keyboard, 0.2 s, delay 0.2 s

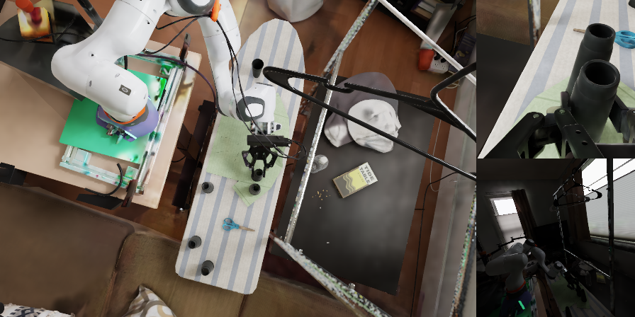R 80 1231 132, -4 49 -87, -100 -4 2, 37. Camera 1425, 0 99 16, 100 0 0

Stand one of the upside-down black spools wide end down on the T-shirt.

> x37
